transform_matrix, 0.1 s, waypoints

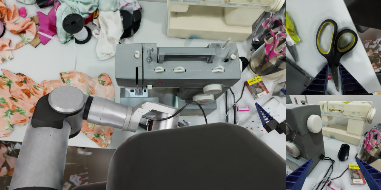R 243 -428 203, 91 33 -26, 34 -94 0, 103. L 193 -44 15, -1 0 -100, -74 67 0, 25. Camera 136 15 850, 26 -3 -97, -13 -99 0
right matrix: 0.244 0.338 0.909 0.243 0.086 -0.941 0.327 -0.428 0.966 -0.001 -0.259 0.203; gripper: 0.103
left matrix: -0.674 -0.739 -0.005 0.193 -0.739 0.674 -0.002 -0.044 0.005 0.002 -1.000 0.015; gripper: 0.025

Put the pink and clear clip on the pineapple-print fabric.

left matrix: -0.669 -0.743 -0.007 0.187 -0.743 0.669 -0.011 -0.045 0.013 -0.002 -1.000 0.044; gripper: 0.000
